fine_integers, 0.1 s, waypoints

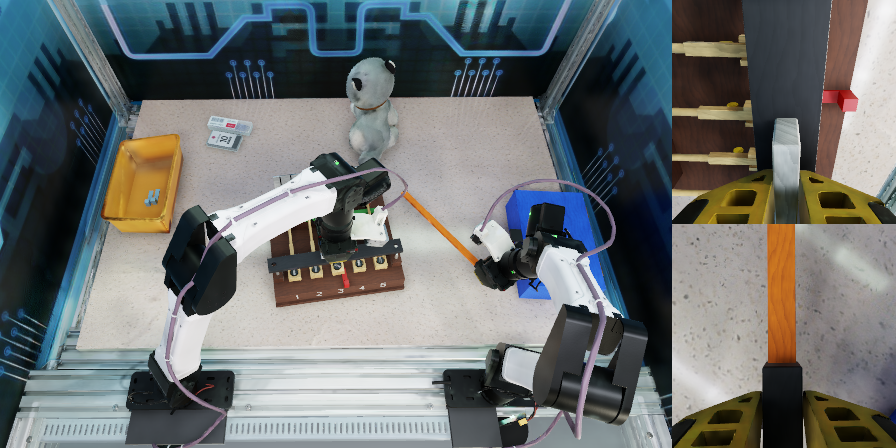R 232 -314 57, 32 24 -92, 60 -80 0, 18. L 245 8 123, -1 3 -100, -98 -17 1, 10. Camera -173 7 956, 50 0 -87, -1 -100 0
23215,-31366,5735,-28016,-9279,-5883,1795,24467,789,12344,-23960,20126,449,976

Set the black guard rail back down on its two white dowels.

23456,-31185,3510,-28280,-8237,-6385,0,24308,169,11712,-23806,20342,328,0
